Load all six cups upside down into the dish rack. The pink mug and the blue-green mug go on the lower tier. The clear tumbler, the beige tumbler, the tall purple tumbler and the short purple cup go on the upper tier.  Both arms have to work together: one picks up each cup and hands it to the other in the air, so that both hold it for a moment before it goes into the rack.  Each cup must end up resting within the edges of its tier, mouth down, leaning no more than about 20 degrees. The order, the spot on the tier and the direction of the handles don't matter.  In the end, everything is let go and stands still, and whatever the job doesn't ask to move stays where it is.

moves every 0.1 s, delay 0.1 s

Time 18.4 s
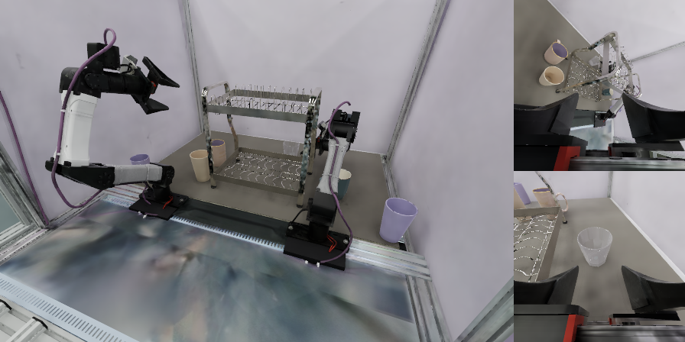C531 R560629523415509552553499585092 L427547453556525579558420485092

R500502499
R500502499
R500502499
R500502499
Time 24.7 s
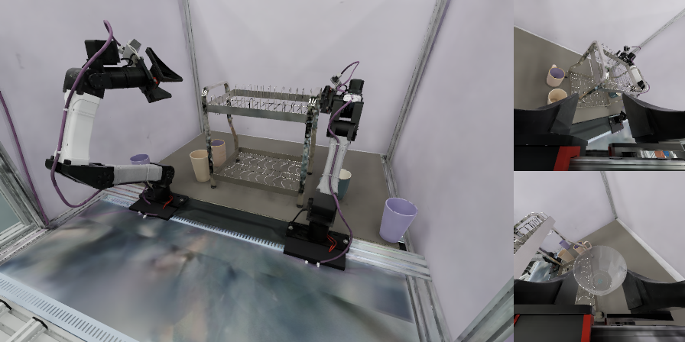C531 R562574526415504552548544576080 L430538456564508577563438453092

R501434485495505506490 L510485506515507506500
R499439484492506507490 L510484506516508507500
R499439483490506509490 L511483507517509507500
R499441485494506506490 L510485506515507506500
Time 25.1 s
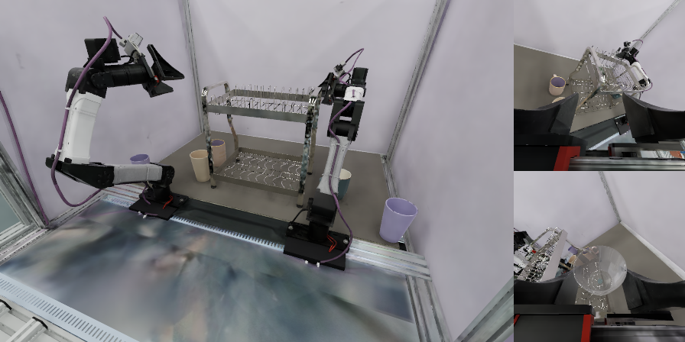C531 R562561524415502553545553572080 L432535457568502574563448443092

R498440484494507507490 L510486506515507506500
R497443483491508509490 L510485505516507506500
R495440481489508510490 L510483506518507507500
R495442482495508507490 L509486506515506506500
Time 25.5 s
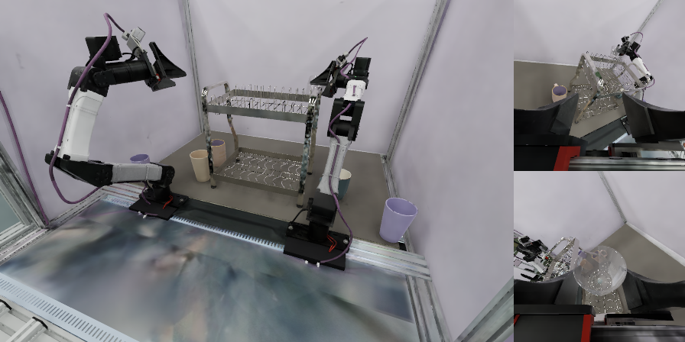C531 R561551520415501553541564565080 L434531458572496569562459433092

R492438477496508506490 L510486505515507506500
R490448478492509509490 L511486504516507506500
R488448477490509510490 L512485505518508507500
R490454480492509508490 L510487504515506506500
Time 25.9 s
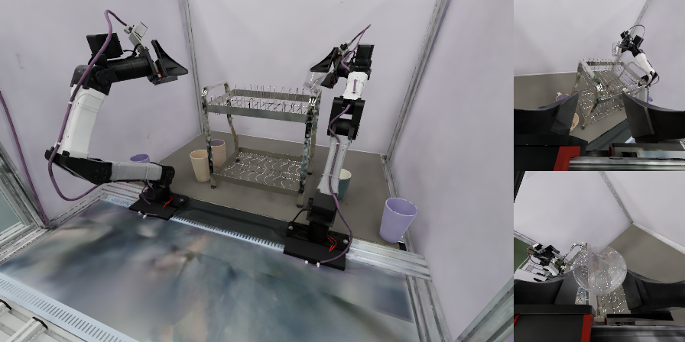C531 R558538515416499554538570560080 L436528459576492565560470426092

R485454476493508508490 L510487504515507506500
R480456473492507508490 L511486504516507506500
R474455469490507509490 L512485504518507507500
R478459473493507507490 L510487504515506505500
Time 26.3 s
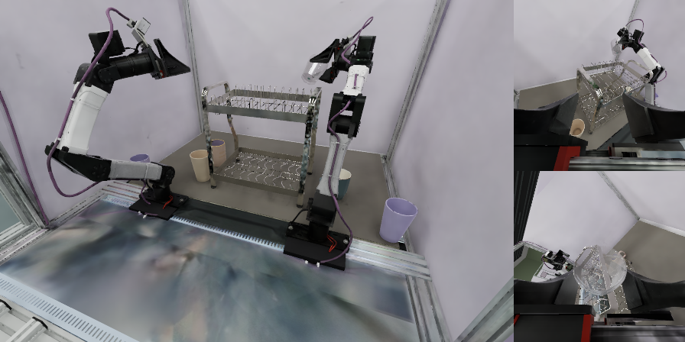C531 R555530508417499556534579552080 L439525459580488559557483419092

R473464474492506507490 L511487504516506506500
R472472477490506508490 L511486504518507506500
R471477480488506509490 L512486504519507506500
R467477479488505509490 L514484505521508507500
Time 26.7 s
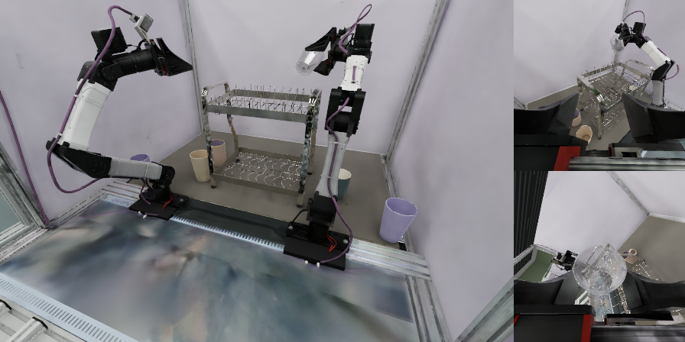C531 R546521500417499555529584546080 L442522460584485552552497415092

R465475477488505509490 L514483507523506507500
R472477480491506507490 L512485507520504506500
R471478480490506508490 L514483505522506507500
R470479481489506508490 L515481502525508507500
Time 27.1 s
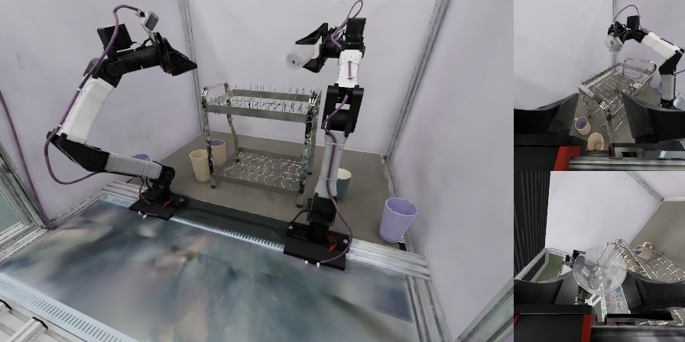C531 R536517493415499553522590538080 L446519462588483544546514413092

R466481482488505508490 L517478501528510507500
R465480483488504508490 L518475499531511507500
R468481484489505507490 L518473497532511507500
R472482486489506507490 L519472494533512507500
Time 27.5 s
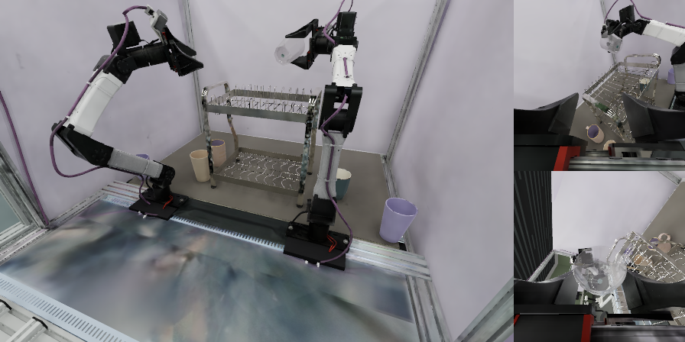C531 R524513487414500550516595528080 L452517465593483533537535414092

R474482487491506507490 L518472493534512506500
R475481487492506506490 L517474495534511505500
R478481487493506506490 L517475495534510505500
R480482488493506505490 L518475493534511504500
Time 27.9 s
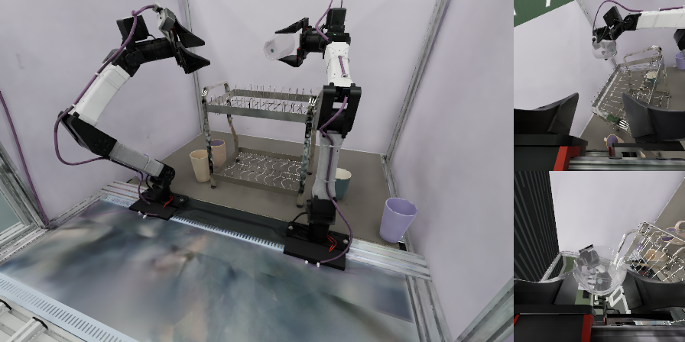C531 R515511483413501549511598518080 L458513466597484518524559423092

R483482489494506505490 L517475492534511504500
R483481489496506505490 L516477493534511503500
R484479488497505505490 L515478492534511503500
R484477487498505504490 L515480491533511503500
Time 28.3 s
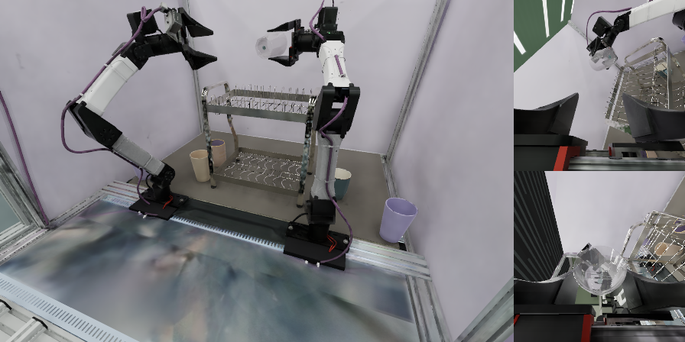C531 R508510481412502547507599509080 L465508467599486504514579440092

R485477486498505504490 L516482491533512503500
R486477486499506504490 L516485492532512503500
R486482491498505505490 L516490494530512503500
R488484493497506504490 L515494494527511503500
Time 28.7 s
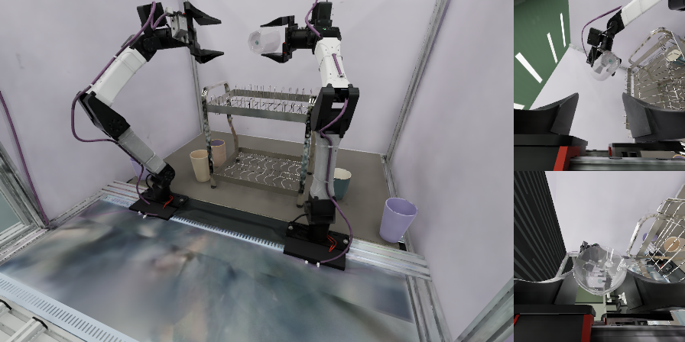C531 R502507478411502545505600505080 L471503467599490490506594466092

R491483493498506504490 L512496492522509502500
R494482493499506504490 L508496489519508501500
R496482494501506504490 L506496489515507501500
R497483494501506503490 L503494489514506500500
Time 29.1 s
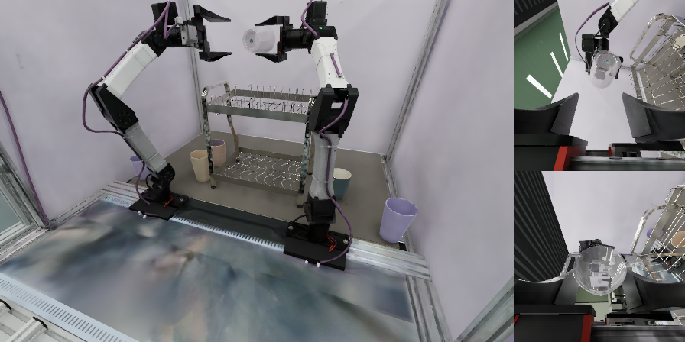C531 R498507476410503544503600500080 L478504470598496482501599484092

R497482494502506503490 L503493489513506500500
R497482494502506503490 L504496490511506500500
R497483495502506503490 L504497491510506501500
R499485497502506503490 L501498491507505501500
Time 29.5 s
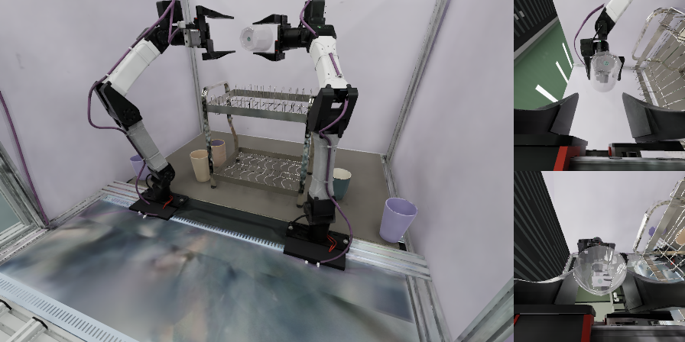C531 R496506475410503544502600498080 L480503469597498477501600495092

R501485498503506503490 L497497490504504500500
R503484498504506502490 L495498489502503500500
R504485498504506502490 L494497489
R503485498504506502490 L494497490
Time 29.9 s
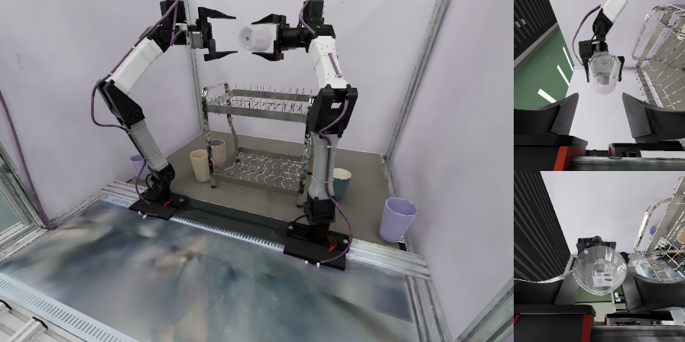C531 R495506475410503544502600496080 L482503470597499475500600499092

R503487500504506502490 L495497490
R503488499504505502490 L495496491
R502488497504504502490 L496495493
R502489495504502501490 L497496496
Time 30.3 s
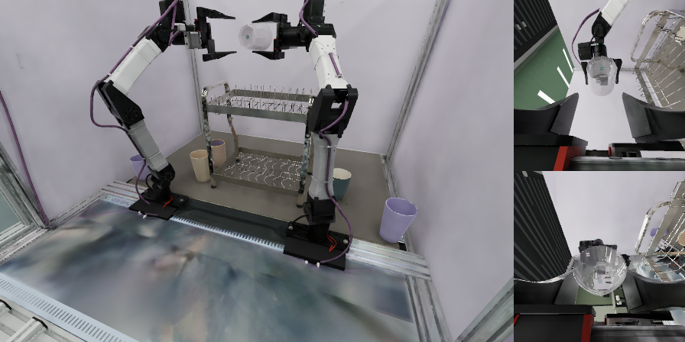C531 R496505476412502548501600496080 L481503468596500473500600499092

R501494496503501501490
R500499500 L501502502
R499502503 L502502503
R499504504 L502502503
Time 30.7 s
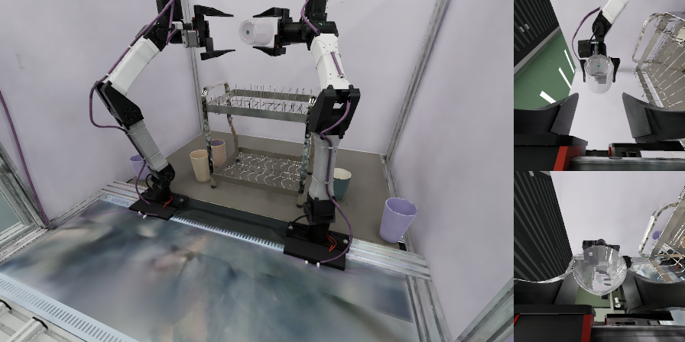C531 R496501474413499549499600501080 L480502466596499473501600500092

R499504504 L502502503
R499505504 L502502503
R499504503 L502502502
R499504503 L502502503
R500503502 L502502502
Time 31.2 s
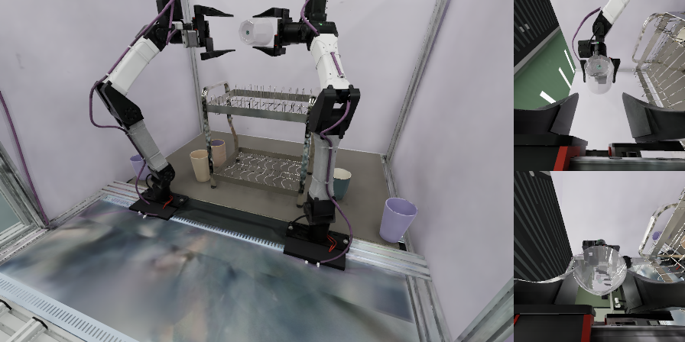C531 R496501474413499549499600501080 L480502466596499473501600500092

R500503502 L502502502
R500503502 L502502502
R500503502 L501502502
R500502502 L501502502
R500502502 L501502502
L501502502
L501501502
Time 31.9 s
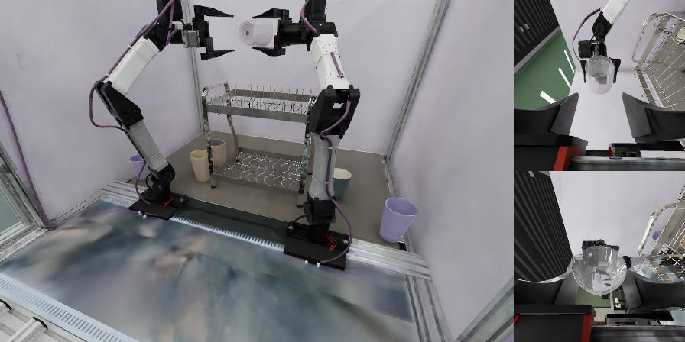C531 R496502474413500549500600500080 L480502467596499473501600500092

hold
hold
hold
hold
